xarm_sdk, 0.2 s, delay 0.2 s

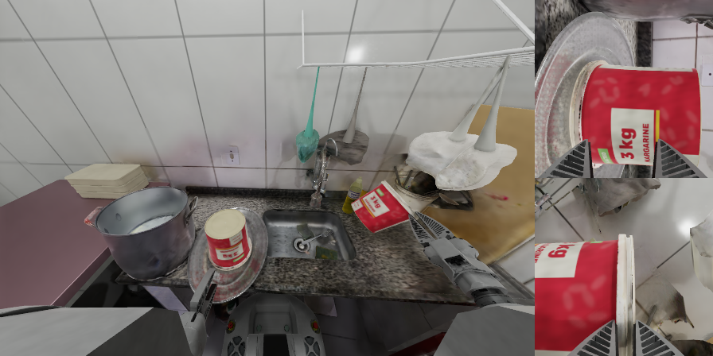R 270 -512 357, 99 -15 -1, -8 -63 77, 13. L 108 203 249, 95 -4 -30, 30 -2 95, 54. Base. Camera -111 26 774, 84 0 -54, 0 -100 -1
right.set_servo_cartesian([269.7, -511.9, 356.7, 90.9, -39.8, 81.0])
right.set_gripper_position(95)
left.set_servo_cartesian([107.7, 202.9, 248.5, 107.5, -0.1, 87.3])
left.set_gripper_position(386)
base.move(0.0, 0.0, 0.0)

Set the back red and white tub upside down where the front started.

right.set_servo_cartesian([258.5, -505.9, 341.2, 93.7, -56.7, 77.9])
right.set_gripper_position(0)
left.set_servo_cartesian([107.7, 202.9, 248.4, 107.5, -0.1, 87.3])
left.set_gripper_position(398)
base.move(-0.1, 0.0, 0.0)
